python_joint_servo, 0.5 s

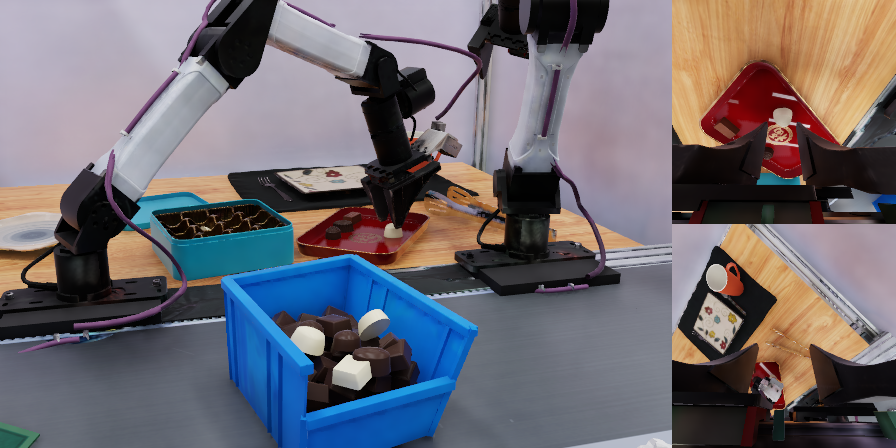R joints -17 65 73 -57 10 31, 266 -401 258, 56 -37 -74, -71 -67 -21, 84. L joints -67 136 115 -49 3 10, 190 -167 38, 7 -34 -94, -98 -21 0, 46. Camera -860 203 354, 93 -24 -29, -25 -97 0
right.servo_j([-0.292, 1.137, 1.282, -0.995, 0.177, 0.532])
right.gripper.move(0.084)
left.servo_j([-1.178, 2.370, 2.003, -0.861, 0.057, 0.171])
left.gripper.move(0.046)

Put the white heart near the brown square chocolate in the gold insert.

left.servo_j([-1.180, 2.380, 1.974, -0.815, 0.054, 0.168])
left.gripper.move(0.047)
